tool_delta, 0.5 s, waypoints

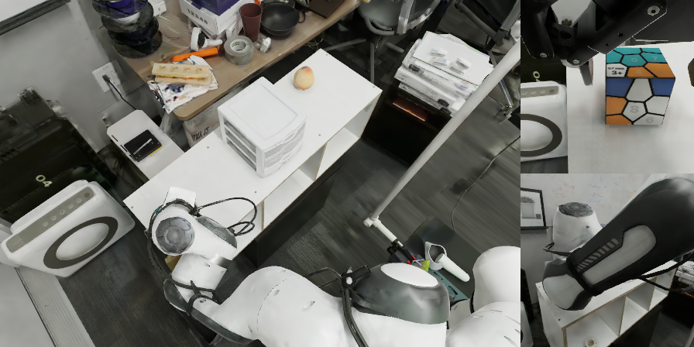R -246 910 321, -26 88 40, 83 -1 55, 88. Camera 959, 0 89 45, 100 0 0

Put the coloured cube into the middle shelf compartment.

R503496518501503501501
